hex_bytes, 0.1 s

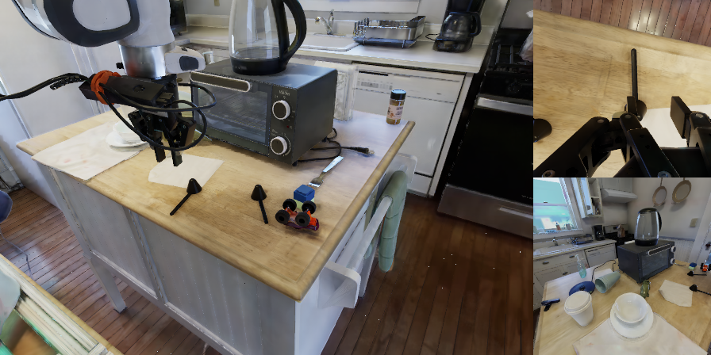R -206 298 535, -4 100 1, -93 -4 37, 37. Camera 417, -2 55 84, 100 3 0

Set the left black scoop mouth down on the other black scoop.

7E880389080A7F67E4955
